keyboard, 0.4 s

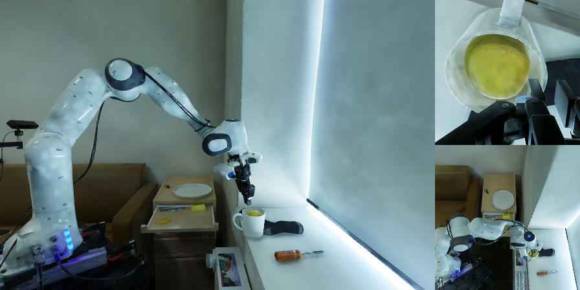R 123 345 855, 19 98 6, -35 1 94, 18. Camera 844, 0 13 99, 100 1 0

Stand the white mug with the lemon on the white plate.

> f1 x1
